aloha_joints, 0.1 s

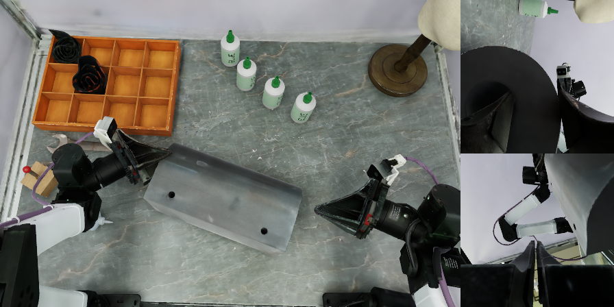R joints -12 49 24 -7 -71 74, 204 -172 224, 45 88 -17, -29 -4 -96, 0. L joints 1 99 28 49 56 -76, 332 151 122, 53 -83 -19, 17 -11 98, 53. Camera 116 2 866, 29 0 -96, -1 -100 0
[0.015, 1.720, 0.490, 0.856, 0.981, -1.330, 0.63, -0.201, 0.848, 0.420, -0.123, -1.245, 1.286, 0.00]

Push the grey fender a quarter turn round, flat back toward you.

[-0.034, 1.736, 0.439, 1.080, 1.003, -1.381, 0.19, -0.201, 0.848, 0.420, -0.123, -1.245, 1.286, 0.00]
